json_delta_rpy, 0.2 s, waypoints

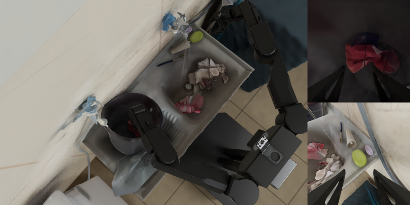R 608 -426 319, 44 58 -69, 79 -61 0, 69. L 577 265 261, -4 5 -100, -91 41 6, 63. Camera 414 296 1615, 12 -13 -99, -75 -66 -1

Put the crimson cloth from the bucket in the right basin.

{"right": {"position": {"x": 0.2, "y": 0.0, "z": 0.1}, "grip": 0.70}, "left": {"position": {"x": -2.3, "y": 4.5, "z": -9.8}, "rotation": {"roll": 0.0, "pitch": 0.3, "yaw": 0.3}, "grip": 0.64}}
